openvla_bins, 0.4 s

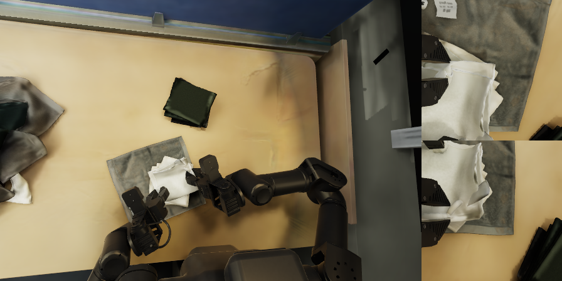R -73 128 953, -53 -15 84, 81 -39 44, 20. L -193 192 931, -5 -23 97, 91 -41 -5, 22. Camera 1018, 25 -9 -96

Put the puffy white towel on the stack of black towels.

128 126 128 128 128 130 102 128 129 129 127 128 128 102
